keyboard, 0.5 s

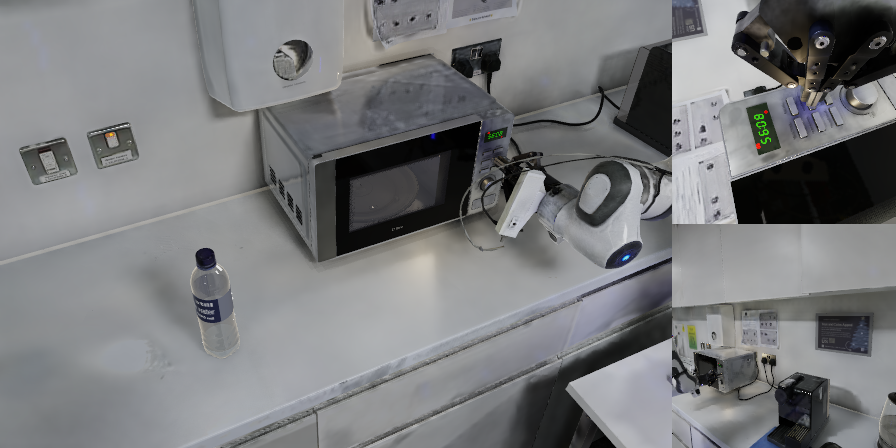R 337 730 1087, -42 5 90, -29 94 -18, 0. Camera 877, 0 63 77, 100 1 0

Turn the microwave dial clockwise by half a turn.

> a1 f38 s25 i1 q1 l6 z50
